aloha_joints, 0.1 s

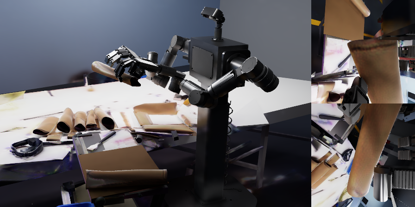R joints -70 74 -148 128 113 31 46, 518 -142 360, 70 14 -70, -70 -1 -71, 104, tips -59 -37 150, -92 -155 147, -69 -176 144, -6 -90 64. L joints -129 -125 -25 56 -96 73 -86, 493 -39 333, 43 -26 -86, 83 48 28, 72, tips -57 73 135, -81 168 130, -46 169 130, -11 105 32. Camera 946 1615 822, -32 -88 -34, -94 34 0
[-2.247, -2.186, -0.442, 0.969, -1.668, 1.275, -1.493, 0.55, -0.057, 0.073, 0.135, -0.081, 0.168, 0.130, -0.046, 0.169, 0.130, -0.011, 0.105, 0.032, -1.221, 1.293, -2.589, 2.240, 1.967, 0.550, 0.805, 0.84, -0.059, -0.037, 0.150, -0.092, -0.155, 0.147, -0.069, -0.176, 0.144, -0.006, -0.090, 0.064]

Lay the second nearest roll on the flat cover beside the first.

[-2.247, -2.186, -0.442, 0.969, -1.668, 1.275, -1.493, 0.16, -0.057, 0.073, 0.135, -0.081, 0.168, 0.130, -0.045, 0.168, 0.130, -0.011, 0.105, 0.032, -1.221, 1.293, -2.589, 2.240, 1.968, 0.550, 0.802, 0.85, -0.059, -0.038, 0.150, -0.092, -0.154, 0.147, -0.069, -0.176, 0.144, -0.006, -0.090, 0.064]
